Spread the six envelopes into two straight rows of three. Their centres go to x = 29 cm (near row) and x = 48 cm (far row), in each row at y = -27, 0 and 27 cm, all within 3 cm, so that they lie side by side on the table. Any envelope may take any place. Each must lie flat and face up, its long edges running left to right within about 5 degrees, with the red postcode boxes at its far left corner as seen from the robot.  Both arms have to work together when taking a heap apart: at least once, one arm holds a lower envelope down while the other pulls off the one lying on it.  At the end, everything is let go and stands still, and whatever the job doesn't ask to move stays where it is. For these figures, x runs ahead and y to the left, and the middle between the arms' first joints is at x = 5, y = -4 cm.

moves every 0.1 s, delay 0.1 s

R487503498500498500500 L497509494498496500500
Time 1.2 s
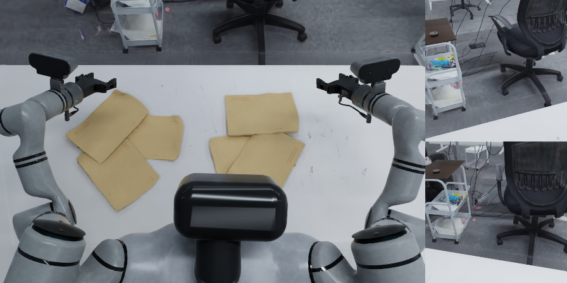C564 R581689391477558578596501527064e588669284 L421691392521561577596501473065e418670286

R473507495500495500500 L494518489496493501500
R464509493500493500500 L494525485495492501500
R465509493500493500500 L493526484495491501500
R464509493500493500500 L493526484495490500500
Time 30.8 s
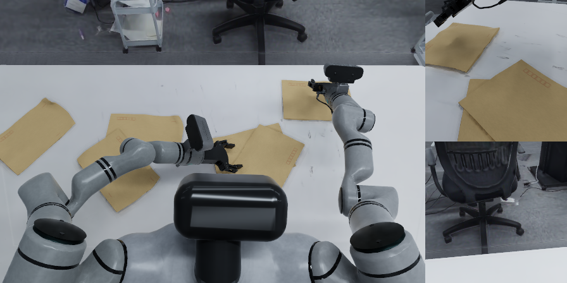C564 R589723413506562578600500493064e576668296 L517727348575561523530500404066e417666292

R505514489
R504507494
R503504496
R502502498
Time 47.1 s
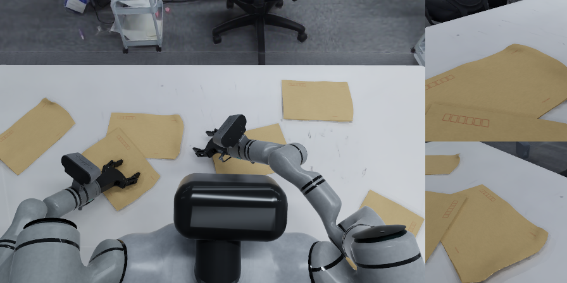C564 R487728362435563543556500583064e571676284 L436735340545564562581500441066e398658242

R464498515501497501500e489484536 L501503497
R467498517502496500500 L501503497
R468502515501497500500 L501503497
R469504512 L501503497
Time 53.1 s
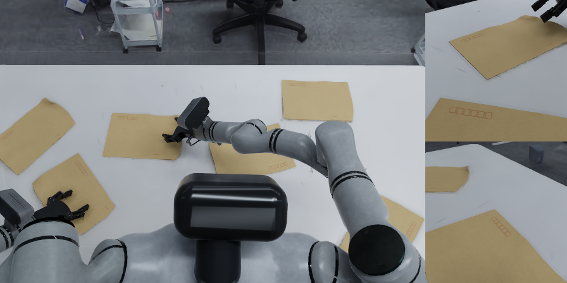C564 R466728372433562540551500586064e560650315 L402733315546564561580500440066e397652234

R496496499 L499490501e502499496
R496497499 L500491501e502500496
R498498500 L502492500
L501492500
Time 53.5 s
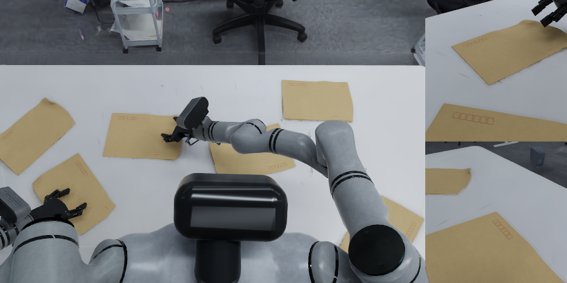C564 R465727372432562539550500586064e560650315 L402730315546564561580500440066e397651233

L500492501
L500495501
L500498501
hold
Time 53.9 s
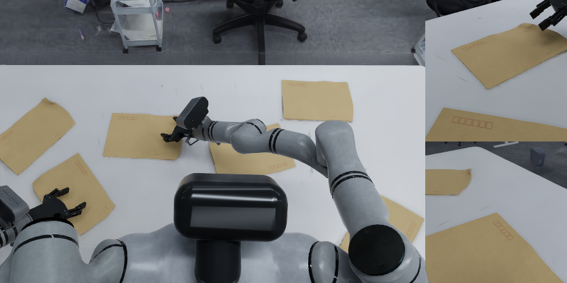C564 R465727372432561539550500586064e560651314 L402728315546564561580500440066e397650232

hold
L500499502
L500499502
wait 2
Re502510494
Re503522485
R501503498e501529479
R501503498e497528478
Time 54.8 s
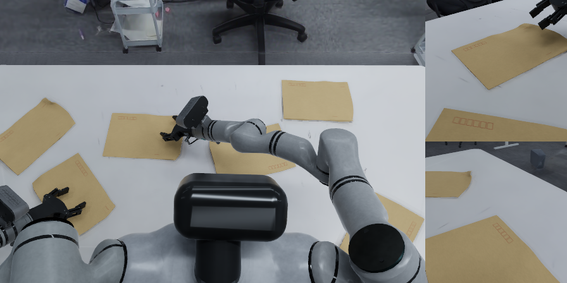C564 R464726373431560540550500586064e561655311 L402728316546564561580500440066e397650232

R504506497
R506511495
R507509497500499497500
R505506499
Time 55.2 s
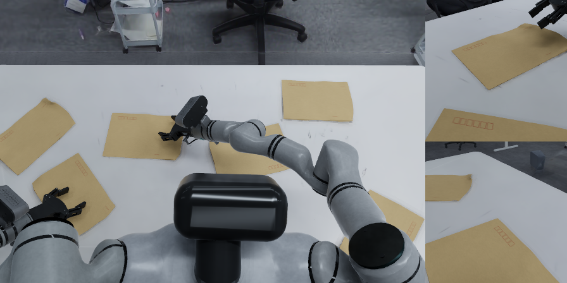C564 R464726372431561539550501587064e560660308 L402728316546564561580500440066e397650232

R503503500
hold
R502501501
hold
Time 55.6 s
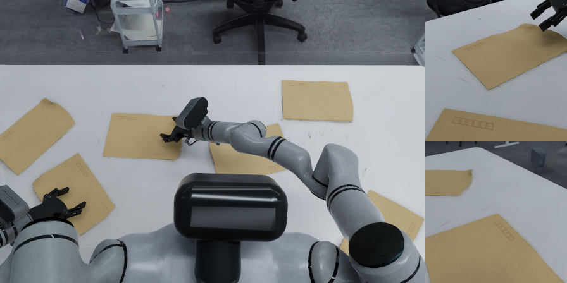C564 R465727372431561539550500587064e560661307 L402728316546564561580500440066e397650232

hold
hold
hold
R498500490499496498482 L503500500497503502481
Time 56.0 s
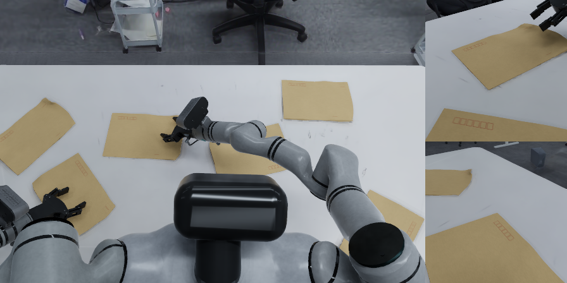C564 R465727372432561539550500587064e560661307 L402728316546564561580500440066e396649232

R496500479498492495482 L507500501494506504481
R495499469497488493488 L510501502492510507486
R497499465497486492500 L511501501490511508500
R499499476498490494500 L507500501493508506500
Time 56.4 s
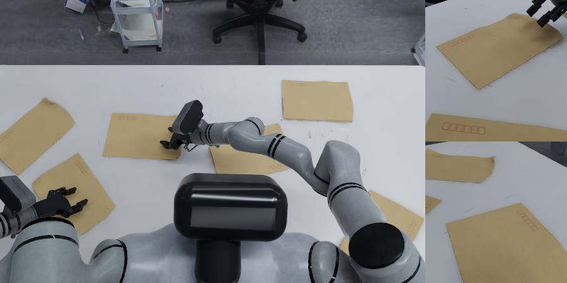C564 R463728363432568528539501592047e561659309 L405728316547572551574499433047e393646235

R501499476499489494500e502485511 L507501501494509507500
R503500469498486492500e502482513 L511503500491511509500
R503498479499490494500 L508500502495508507500
R505498480499490494500 L506501502495509508500
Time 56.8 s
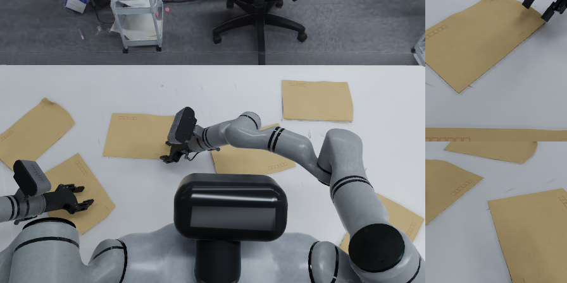C564 R464728352435575515524501597047e561654313 L410728317545581538565499424046e388640241

R509501471499486492500 L510503499491510509500
R512500467499483490500 L513500504492514511500
R515500469499483490500 L511501504492514512500
R517499473500484490500 L512501503493514513500
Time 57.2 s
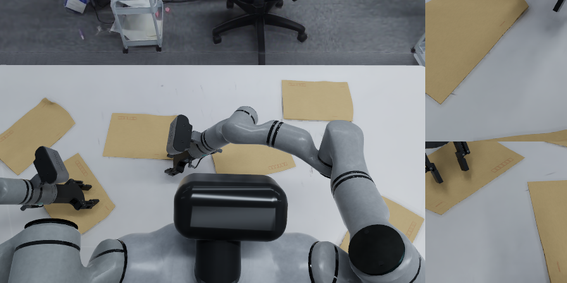C564 R467728340443582502504501600047e561650315 L414728318538590522554498416046e384635250

R519500475500484490500 L512500503494514513500
R520500479501483490500 L512500503494513513500
R522500482502484490500 L512500504494513513500
R523500486503484490500 L513500504495514513500
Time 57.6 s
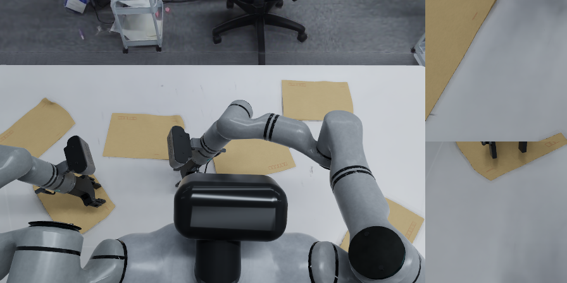C564 R475728330456589490480501598047e559645318 L419729318524597507539497408046e382633265

R524500488503484490500 L513501504495514514500
R524500492503484490500 L509506503496514514500
R525500494504483490500 L506510503497514513500e516516535
R524500499504484491500 L503513500498508508500
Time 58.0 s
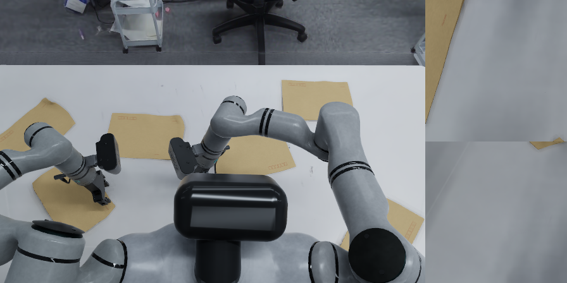C564 R485728325472595485458502591047e556640320 L423730319505600498522497402046e386635280

R524500502505484491500 L503513500499503502500
R523500506506485491500 L499512499
R522500509506484491500 L499511499
R520500512506484492500 L499509498
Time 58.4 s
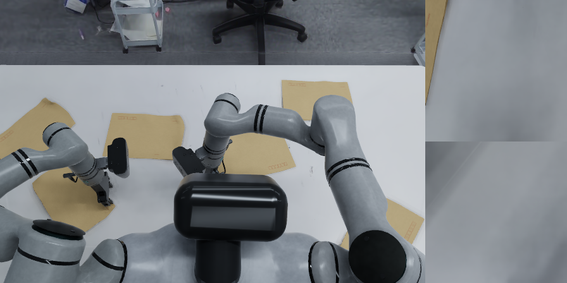C564 R495729327489599488436503577047e553636321 L424735320501600497517497402046e389639284

R519501515507484493500 L499507498
R517504517507486494500 L500505498
R514506519506489495500 L500504498
R511507517505492496500 L499503498
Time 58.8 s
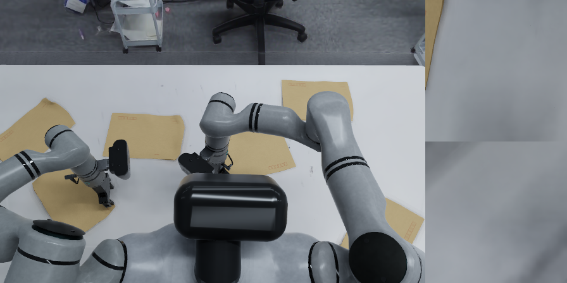C564 R502730333500600496422503563047e551634321 L424737319501600497517497401046e389640284

R508506511503494497500 L499503499
R503507505501497498500 L499502498
R500509502 L499502498
R499507500 L499502498
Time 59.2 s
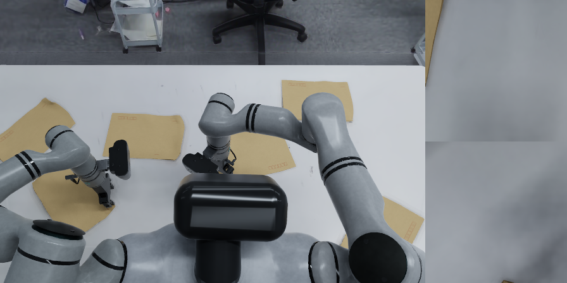C564 R504732336503600498419503559047e549634321 L424737319501600497517497402046e389640284

R500506500 L499502498
R501507500 L499502499
R501508500 L499502499
R501507500 L499502498
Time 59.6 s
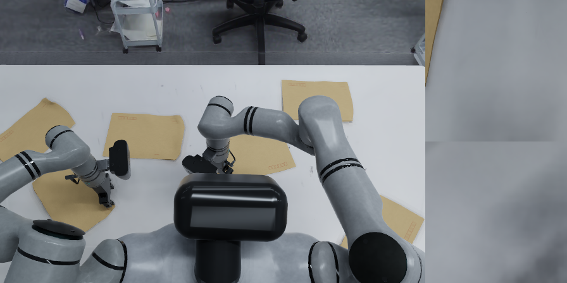C564 R504735336503600498419504559047e548636320 L424737319501600497517497402046e389640284

R500505500 L499502498
R500504500 L499502499
R500504500 L499502499
R501503500 L499502498
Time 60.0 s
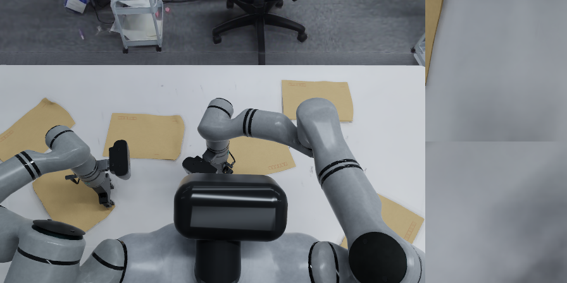C564 R504737336503600498419504559047e548637320 L424737319501600497517497402046e389640284

L499502498
L499502499
L499502499
L499502498
L499502498
L499502499
L499502499
L499502498
L499502498
L499502499
L499502499
L499502498
R502501501500504500500 L498501498500495500500
R502501502500508500500 L497500498500491500500
R504501503500514500500 L495501496499486500500
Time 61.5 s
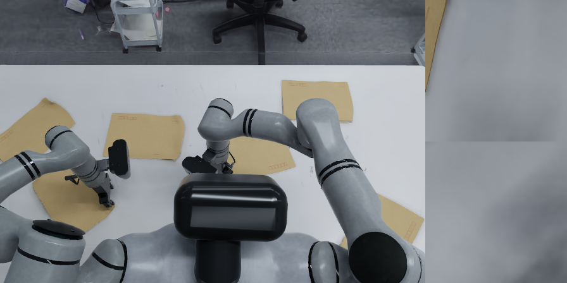C564 R504737336503600498422503563047e548637320 L424737319501600498523497403046e389641283

R505501503500518500500 L494501495499482500500
R506501503500519500500 L494501494499480501500
R507501503500519500500 L494501493499480501500
R507501502500519500500 L495501493499480500500
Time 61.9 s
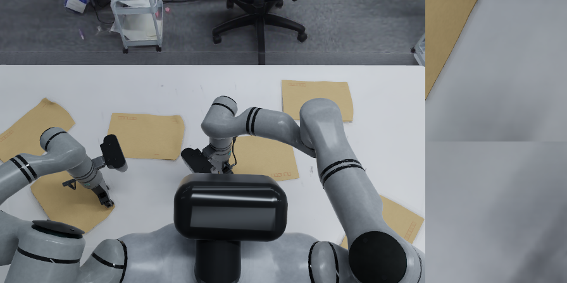C564 R506737337502600497440503580047e550637320 L422737319502600498546497411046e388641281

R507501502500519500500 L495501494499480500500
R506501501500519500500 L496501494500481500500
R506501501500518500500 L497501493500481500500
R506501501500518500500 L497501493499480500500
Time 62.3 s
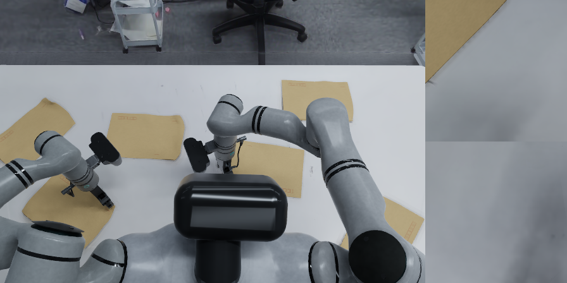C564 R508737338501600497465503594047e552638320 L420737317502600498570497428046e388642278

R507501500500519500500 L497501493499480500500
R507501500500519500500 L497501493500481500500e501509488
R507501500500519500500 L498501492500481500500e502510487
R507501499500519500500 L499502492499480500500
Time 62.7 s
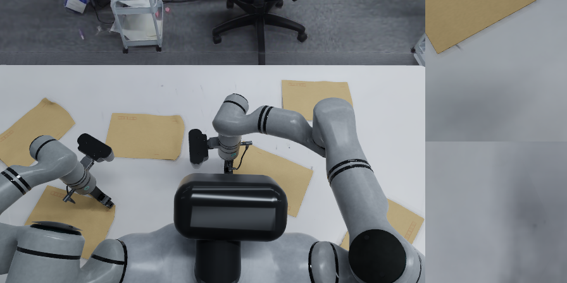C564 R510737338500600497493503600047e556638320 L419737315503600499587497451046e387644274

R506501499500518500500 L499501492499480500500
R506501498500518500500 L499501495499489500500
R507501498500519499500 L499501497
R507501497500519499500 L500496498
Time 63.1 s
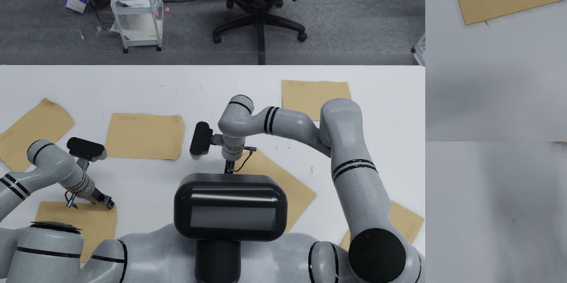C564 R512737338499600497521503598047e559638320 L419737313503600499595497470046e388646271

R506501497500518500500 L500491498
R506501497500516500500 L499484500
R505501497500513500500 L499482500
R504501498500510500500 L499484500
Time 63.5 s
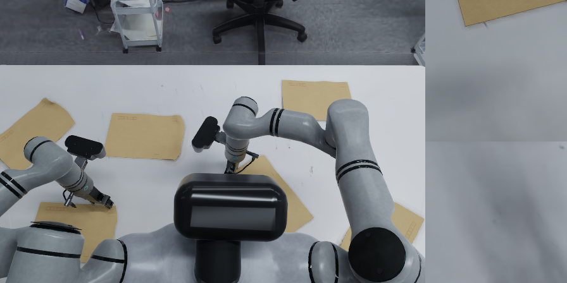C564 R514737337498600497545503589047e562639320 L419733313503600499595496470046e387644271

R503501498500507500500 L499489499
R504501497500512500500 L498494500
R505501496500517500500 L499498500
R505501496500518500500
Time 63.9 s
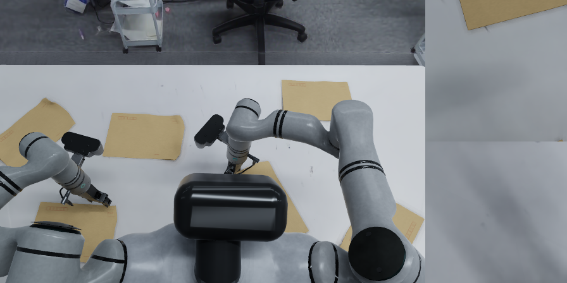C564 R515737336497600498563503578047e564639320 L419729313503600499595497470046e386642271

R505501495500519499500
R505501495500519499500
R504501494500518500500
R504501494500518500500
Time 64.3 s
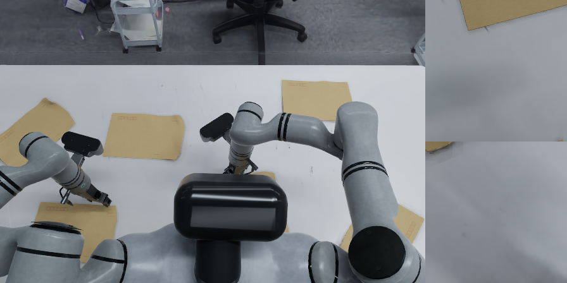C564 R516737334497600499582503557047e566640319 L419729313503600499595497470046e386642272

R504501494499518500500
R503501496499510500500
R502501498
R502501498
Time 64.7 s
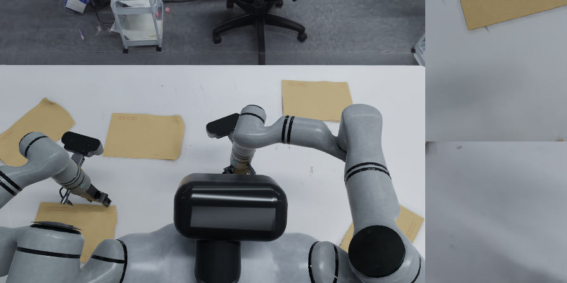C564 R516737333496600499590504544047e568641319 L419729313503600499595497470046e386642272

R502501498
R502501498
R502501498
R502501498
R502501498
R502501498
R502501498
R502501498
R502501498
R502501498
R502501496500509499500
R503502494500517499500
R502502493500518500500
R502501493499518500500
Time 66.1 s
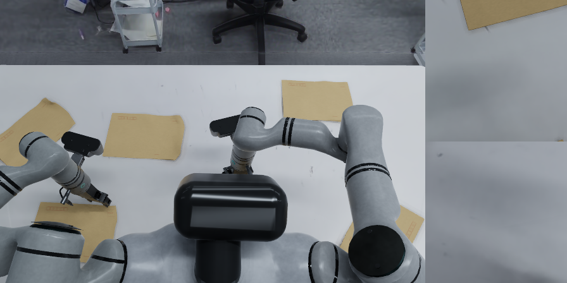C564 R517737332497600500597503525047e569642318 L419729313503600499595497470046e386642272

R502501492499518500500
R502501491499519500500
R500501492500518500500
R500502492500518499500
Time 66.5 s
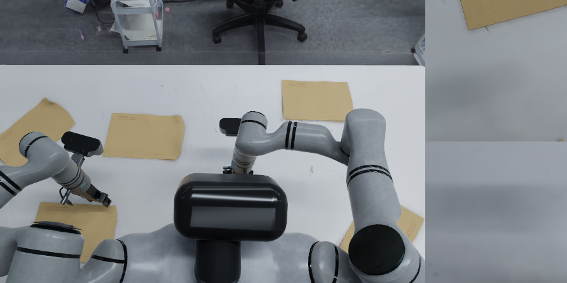C564 R517737330496600501600504500047e570643317 L419729313503600499595497470046e386642272

R499502492499518500500
R498501492499518500500
R498501491499519500500
R497501491499518500500
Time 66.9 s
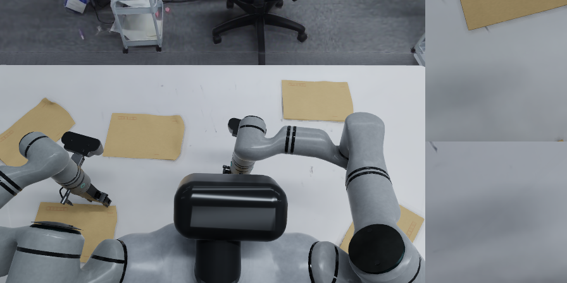C564 R516737328497600502596504472047e570645316 L419729313503600499595497470046e386642272

R497501492499518500500
R497502493500518500500
R496501493500518500500
R496501493499518500500
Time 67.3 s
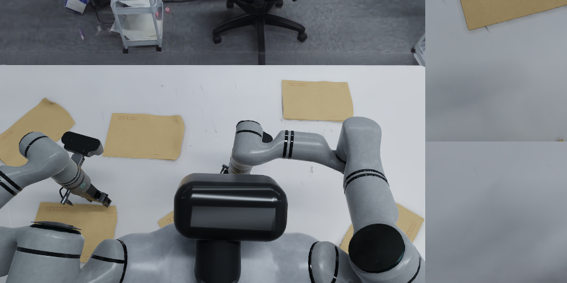C564 R515737326498600503582504443047e569648315 L419729313503600499595497470046e386642272

R495502492499518501500
R495502494499519500500
R494501494499519500500
R493501493499518500500
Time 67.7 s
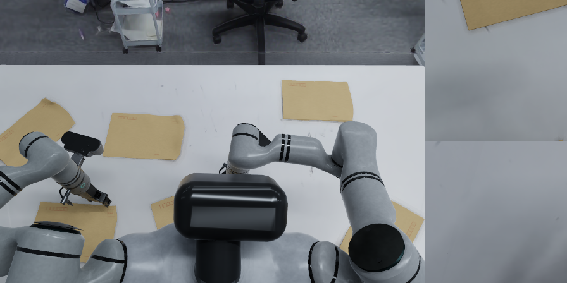C564 R514737325498600503566504425047e567651314 L419729313503600499595497470046e386642272

R494501494500518500500
R495501496500518500500
R497501497500510500500
R499501498
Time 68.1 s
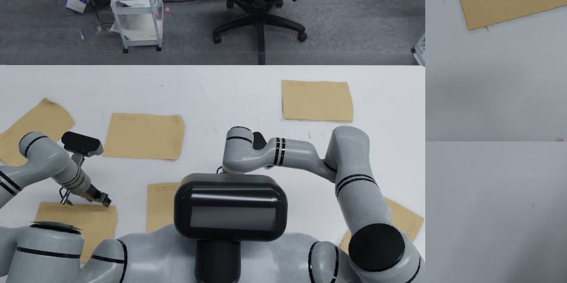C564 R512737323499600504545504411047e565653313 L419729313503600499595497470046e386642272

R499496498
R499491498
R499488499
R500489501
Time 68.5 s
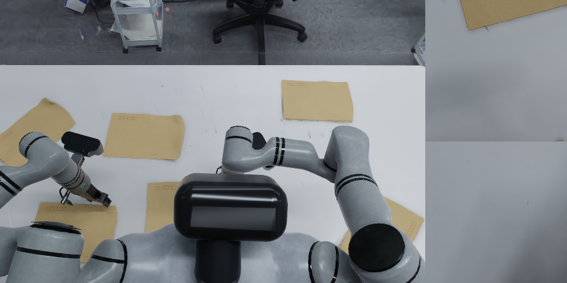C564 R511734323499600503543503410047e564652313 L419729313503600499595497470046e386642272

R500490501
R500491500
R500492500
R500492500
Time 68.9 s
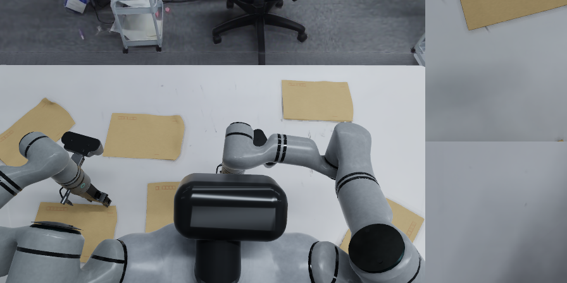C564 R512731323499600503543503410047e564651314 L419729313503600499595497470046e386642272

R500492501
R500495500
R500498500
hold
